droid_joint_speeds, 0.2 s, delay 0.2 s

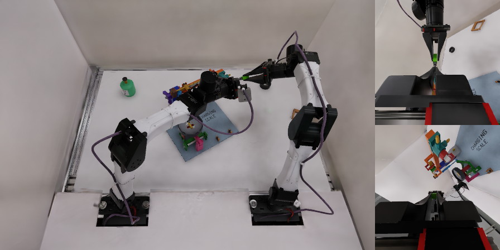R joints -7 120 121 -71 -64 51, 434 -191 286, 25 88 -41, -57 -21 -79, 12. L joints -47 111 94 9 13 55, 408 -149 294, 49 -86 -14, -58 -20 -79, 4. Camera -169 41 950, 50 1 -87, -1 -100 -1

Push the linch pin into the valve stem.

[0.00, 0.00, 0.01, 0.00, 0.00, 0.00, 1.00, -0.01, -0.01, 0.00, -0.01, -0.01, 0.00, 0.80]
